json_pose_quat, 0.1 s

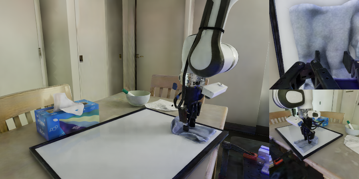R 328 -161 32, 0 0 -100, 25 97 -1, 46. Camera 182 508 325, 50 -84 -21, -86 -51 0
{"arm": {"position": [0.328, -0.161, 0.032], "rotation": [0.001, -0.125, -0.992, 0.002], "gripper": 0.046}}

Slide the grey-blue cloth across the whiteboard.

{"arm": {"position": [0.326, -0.174, 0.024], "rotation": [0.004, -0.114, -0.994, -0.001], "gripper": 0.045}}
